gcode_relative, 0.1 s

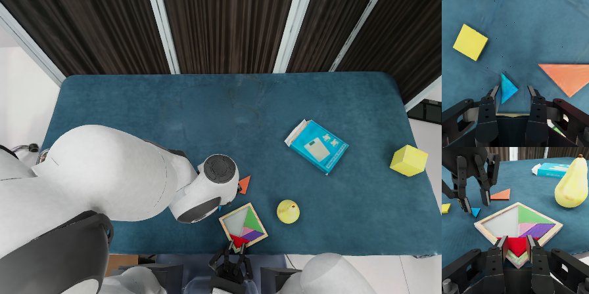R 133 -47 25, 87 -25 -42, -27 -96 1, 27. L 274 4 27, -1 0 -100, 49 -87 0, 36. Camera 103 -9 866, 40 2 -91, 3 -100 -1

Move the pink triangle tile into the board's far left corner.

T1 G91 G1 X0.0 Y0.0 Z0.0 A0.0 B0.0 C0.0 S26.7
T2 G91 G1 X-2.9 Y-1.1 Z1.7 A0.0 B0.4 C-1.5 S40.1
